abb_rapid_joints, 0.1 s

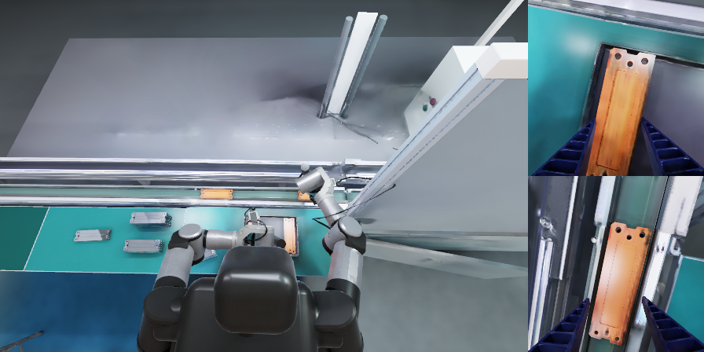R joints -65 -31 50 -45 -47 72 15, 522 -270 39, 20 -25 -95, -96 -24 -13, 64. L joints -59 18 -74 -99 31 103 -13, 314 24 53, 36 21 -91, 25 -96 -12, 56. Camera 59 -49 1222, 43 3 -90, 2 -100 -2
T_ROB_R: MoveAbsJ [-64.9,-31.3,49.9,-45.0,-47.2,71.7,14.7], vmax, fine, tool0;
T_ROB_R: g_MoveTo 63.6;
T_ROB_L: MoveAbsJ [-59.2,17.6,-73.6,-99.2,31.1,103.0,-13.3], vmax, fine, tool0;
T_ROB_L: g_MoveTo 55.9;

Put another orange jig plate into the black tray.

T_ROB_R: MoveAbsJ [-64.8,-31.1,49.9,-44.4,-47.2,71.3,14.5], vmax, fine, tool0;
T_ROB_R: g_MoveTo 65.2;
T_ROB_L: MoveAbsJ [-59.1,18.0,-73.8,-99.8,31.1,102.9,-13.5], vmax, fine, tool0;
T_ROB_L: g_MoveTo 15.1;
